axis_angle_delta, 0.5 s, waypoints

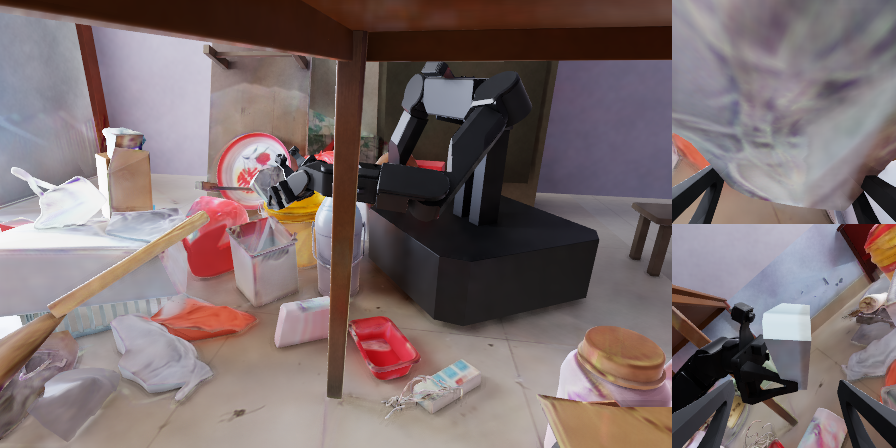R 514 -116 420, 70 70 12, 59 -48 -64, 81. L 586 -7 373, 37 -71 -60, -86 -51 7, 88. Camera 834 1159 731, -32 -88 -34, -94 34 0

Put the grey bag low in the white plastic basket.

right position: 4.4 4.5 1.3; rotation: -0.56 -0.35 0.75 0.9; gripper: 8.2
left position: 0.0 0.0 0.0; rotation: -0.21 0.41 0.89 0.1; gripper: 6.6
